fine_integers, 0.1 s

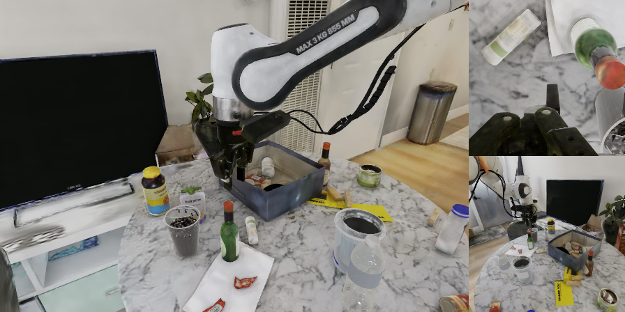R 684 221 231, 1 0 -100, -13 99 -1, 47. Camera 267 612 584, 65 -61 -44, -69 -72 -2
68355,22117,23106,-2057,31217,-66,4714

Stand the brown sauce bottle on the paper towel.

67296,17985,23676,-1631,31308,-77,4822
